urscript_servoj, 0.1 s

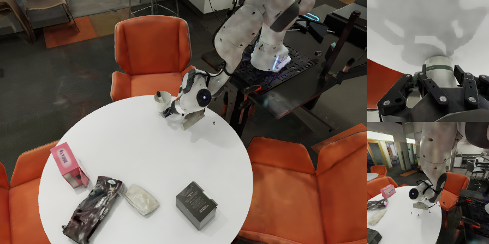R joints 34 58 -32 -114 -44 157 138, 556 -95 35, 10 -66 -74, 99 14 1, 57. Camera 1001 671 972, -38 -53 -76, -82 57 1
servoj([0.5930, 1.0197, -0.5525, -1.9867, -0.7598, 2.7435, 2.4002])
rq_move(88)

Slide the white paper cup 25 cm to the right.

servoj([0.5371, 1.0787, -0.5949, -1.9547, -0.7953, 2.8218, 2.3736])
rq_move(90)
